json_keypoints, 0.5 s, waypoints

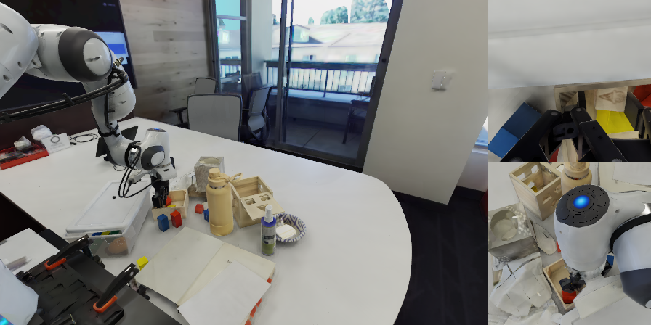R 546 184 34, -11 7 -99, 88 47 -6, 44. Camera 16 -546 658, 77 46 -45, 50 -86 -2
{"arm": {"points": [558.6, 176.1, 153.2, 517.6, 168.9, 36.2, 573.8, 199.3, 32.1]}}

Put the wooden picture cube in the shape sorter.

{"arm": {"points": [560.1, 176.4, 153.1, 536.9, 178.9, 34.7, 558.0, 190.3, 33.3]}}
